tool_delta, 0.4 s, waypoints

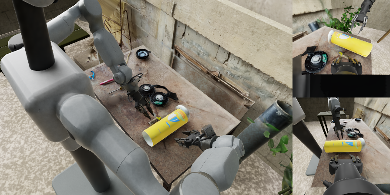R 168 844 493, -42 71 57, 80 0 60, 59. L 30 895 654, 56 72 -40, -47 -12 -87, 35. Camera 926, 0 75 66, 100 0 0

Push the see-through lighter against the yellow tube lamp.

R500500500499499499501 L492491497484500530501
